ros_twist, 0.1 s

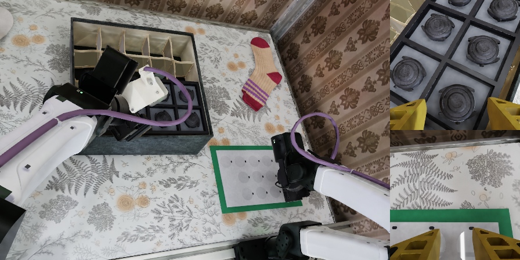R 161 -424 41, 7 -70 -71, -100 -1 -9, 26. L 321 36 133, 35 -58 -73, -87 -48 -4, 49. Camera 2 197 723, 39 -41 -82, -18 -91 38

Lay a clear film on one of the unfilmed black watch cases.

right_twist: {linear: {x: -0.019, y: -0.023, z: -0.020}, angular: {x: 0.00, y: 0.02, z: -0.13}}
right_gripper: {position: 0.025}
left_twist: {linear: {x: 0.003, y: -0.006, z: -0.023}, angular: {x: 0.03, y: 0.04, z: -0.01}}
left_gripper: {position: 0.049}
